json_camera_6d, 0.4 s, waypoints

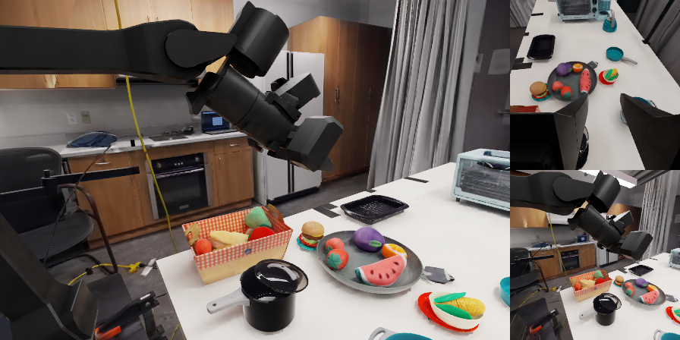R 97 -10 384, 77 49 41, 36 21 -91, 37. Camera 429, -4 -96 -26
{"arm": {"position": [0.097, -0.010, 0.384], "rotation": [0.534, -0.845, 0.016, 0.355, 0.206, -0.912], "gripper": 0.037}}

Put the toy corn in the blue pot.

{"arm": {"position": [0.213, 0.071, 0.418], "rotation": [0.641, -0.761, -0.101, 0.106, 0.218, -0.970], "gripper": 0.046}}
